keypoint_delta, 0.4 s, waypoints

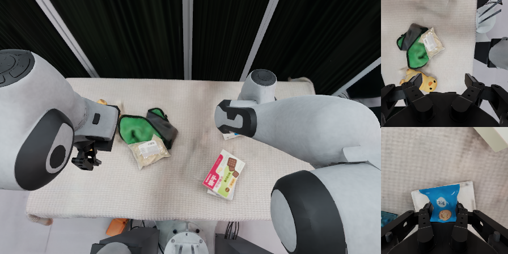R 211 815 338, 1 100 -2, -99 1 -14, 43. L -229 537 162, -2 100 0, -9 0 -100, 85. Camera 851, 1 93 37, 100 -1 0

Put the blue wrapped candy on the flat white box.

R498505504516501507479500501
